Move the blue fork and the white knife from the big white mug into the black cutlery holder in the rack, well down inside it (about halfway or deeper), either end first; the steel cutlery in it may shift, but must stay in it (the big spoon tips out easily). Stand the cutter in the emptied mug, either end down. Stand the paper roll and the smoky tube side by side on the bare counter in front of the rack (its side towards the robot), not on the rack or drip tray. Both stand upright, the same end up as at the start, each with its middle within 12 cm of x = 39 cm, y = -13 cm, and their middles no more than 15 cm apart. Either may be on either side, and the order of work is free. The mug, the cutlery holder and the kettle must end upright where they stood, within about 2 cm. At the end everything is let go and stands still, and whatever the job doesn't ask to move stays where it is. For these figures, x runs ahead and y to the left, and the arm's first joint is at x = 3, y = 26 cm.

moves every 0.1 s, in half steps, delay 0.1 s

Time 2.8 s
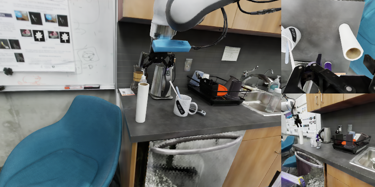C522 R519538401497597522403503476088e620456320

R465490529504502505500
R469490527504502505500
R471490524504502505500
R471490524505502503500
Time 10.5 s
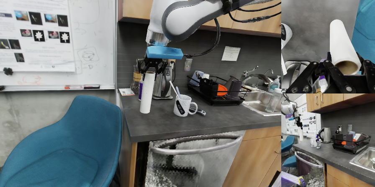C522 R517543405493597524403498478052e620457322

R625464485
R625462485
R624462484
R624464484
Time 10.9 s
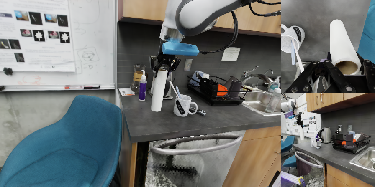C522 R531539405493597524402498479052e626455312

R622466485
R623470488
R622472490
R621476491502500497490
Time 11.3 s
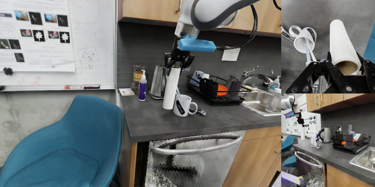C522 R546535404494597525402499479052e632454302

R619478493
R618482495503502500490
R617484496
R616488498
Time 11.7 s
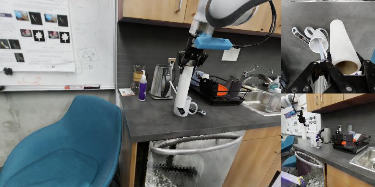C522 R561533405495597525402500480052e637455295

R615490500
R613494503
R610496506
R609500508
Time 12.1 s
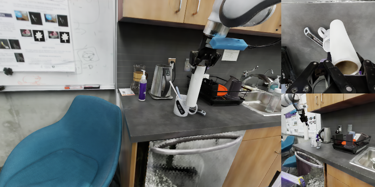C522 R575532408495597525402500481052e641456289

R608502509500500500490
R606504513
R605506514
R604506519
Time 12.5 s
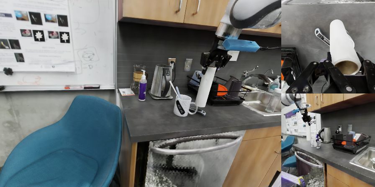C522 R589533411494597524402499482052e643457287

R604506519
R604506522504500498490
R605508524507500497490
R604508526507500497490
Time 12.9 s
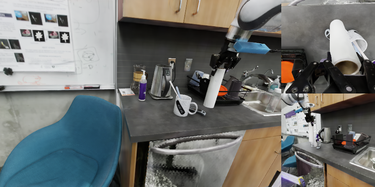C522 R603535414494597523401498483052e644457286

R603508528507498497490
R603508528507498497490
R601508529507498497490
R600510531507498497490
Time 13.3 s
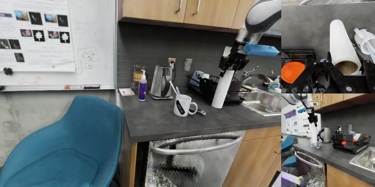C522 R617537418494597523401498484052e645457286

R599512533507498497490
R601514534505498496490
R600516535505498496490
R601514536505498496490
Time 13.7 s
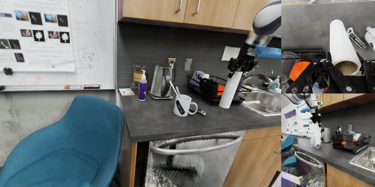C522 R630539422493597524401497484052e646457288

R602512539503498495490
R602510542503500495490
R603508545505500493490
R603508545505500493490
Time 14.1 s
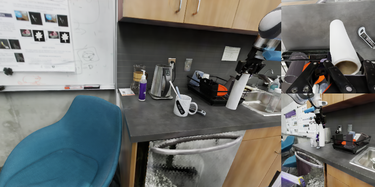C522 R643541425493597524401497485052e647456292

R604508543505498493490
R604508543503498495490
R606508544
R604508543
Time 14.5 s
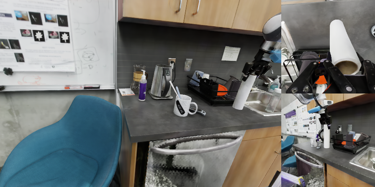C522 R657543430494597525401498485052e647455297

R603508545
R600508545
R600508545502500497490
R598514544
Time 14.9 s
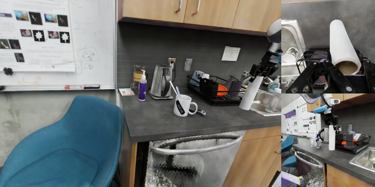C522 R670545434495597525401498485052e648455304

R594518544
R573514536
R554524531
R541528526
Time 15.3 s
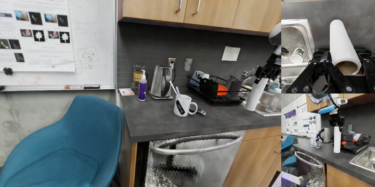C522 R681548438495597524401499486051e647454312

R532532520
R530526516
R524522514
R519518511
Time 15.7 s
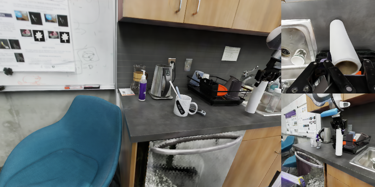C522 R683553439495597524401499486051e647455316

R515516510
R514516508
R513516506
R511518505
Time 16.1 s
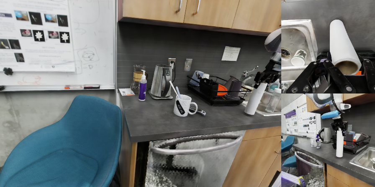C522 R684556440496597524401499486051e646455319

R510514502
R510508502
R510504502
R509500501
